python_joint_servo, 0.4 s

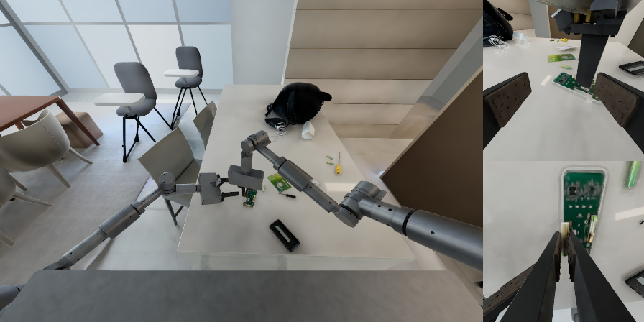R joints 154 -109 -103 -49 24 98 58, 538 -14 47, 1 1 -100, -26 -97 -1, 7. L joints 66 105 -76 -69 -86 44 82, 563 41 67, 26 -92 -28, -96 -28 0, 77. Torso joints 397. Base. Camera 84 1 718, 71 0 -70, 0 -100 0
right.servo_j([2.689, -1.909, -1.797, -0.847, 0.410, 1.705, 1.004])
right.gripper.move(0.007)
left.servo_j([1.153, 1.829, -1.327, -1.206, -1.508, 0.762, 1.434])
left.gripper.move(0.077)
torso.move(0.397)
base.move(0.000, 0.000, 0.000)

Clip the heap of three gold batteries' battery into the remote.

right.servo_j([2.687, -1.909, -1.801, -0.844, 0.411, 1.695, 1.005])
right.gripper.move(0.000)
left.gripper.move(0.078)
